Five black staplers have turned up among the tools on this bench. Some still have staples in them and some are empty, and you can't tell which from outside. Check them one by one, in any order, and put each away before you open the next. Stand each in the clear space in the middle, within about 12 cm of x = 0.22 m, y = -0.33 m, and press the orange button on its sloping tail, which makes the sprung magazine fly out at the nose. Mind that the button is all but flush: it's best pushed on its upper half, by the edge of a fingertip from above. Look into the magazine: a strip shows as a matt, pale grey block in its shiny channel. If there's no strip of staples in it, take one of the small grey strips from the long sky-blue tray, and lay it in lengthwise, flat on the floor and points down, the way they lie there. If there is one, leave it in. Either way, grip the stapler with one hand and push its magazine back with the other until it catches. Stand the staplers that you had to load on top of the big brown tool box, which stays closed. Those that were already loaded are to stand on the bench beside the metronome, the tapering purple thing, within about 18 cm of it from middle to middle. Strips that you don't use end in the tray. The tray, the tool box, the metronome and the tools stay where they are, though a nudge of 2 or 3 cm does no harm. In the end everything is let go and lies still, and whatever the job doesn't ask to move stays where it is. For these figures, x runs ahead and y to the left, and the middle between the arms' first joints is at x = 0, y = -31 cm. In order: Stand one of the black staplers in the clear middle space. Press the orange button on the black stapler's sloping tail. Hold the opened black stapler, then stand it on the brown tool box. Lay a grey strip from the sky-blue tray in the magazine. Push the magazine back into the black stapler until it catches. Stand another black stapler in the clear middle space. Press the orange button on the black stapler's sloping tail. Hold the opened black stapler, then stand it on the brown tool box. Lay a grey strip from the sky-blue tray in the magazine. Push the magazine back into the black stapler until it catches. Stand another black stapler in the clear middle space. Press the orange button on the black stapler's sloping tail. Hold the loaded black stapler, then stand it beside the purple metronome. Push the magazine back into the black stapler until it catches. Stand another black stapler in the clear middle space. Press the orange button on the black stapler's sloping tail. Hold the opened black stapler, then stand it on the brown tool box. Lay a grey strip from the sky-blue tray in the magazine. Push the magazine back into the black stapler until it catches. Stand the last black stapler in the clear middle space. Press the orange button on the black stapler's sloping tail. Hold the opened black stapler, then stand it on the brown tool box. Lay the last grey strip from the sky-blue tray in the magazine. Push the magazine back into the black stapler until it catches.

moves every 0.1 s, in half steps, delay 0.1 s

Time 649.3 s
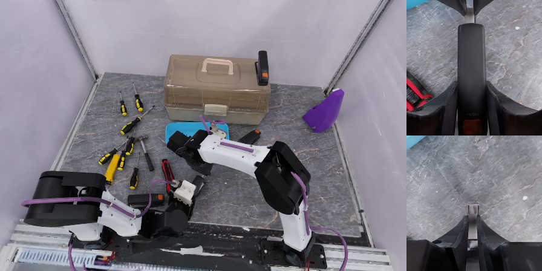C556 R507700348527586543587497450011 L494701325547532582587501450029

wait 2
R500498504
R500498504
R500498504
R500498504
R500498502
hold
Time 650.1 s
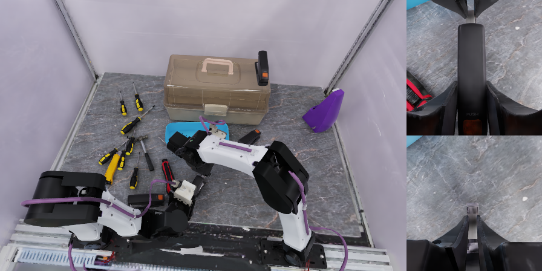C556 R507700348528586543587496450011 L494701325547532582587501450029

R500502502
R500504500
R502508500498500498490
R502512498
R502512498
R500508500
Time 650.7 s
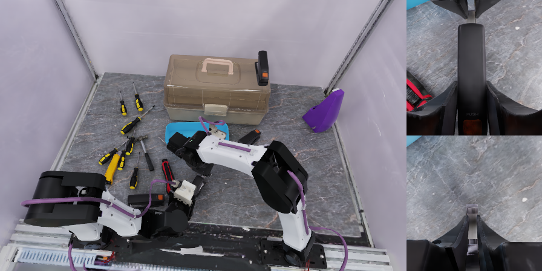C556 R508701348529586543587495450011 L494701325547532582587501450029

hold
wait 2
R502500500500500500514
R502500500500500498512
R502500500500500498510
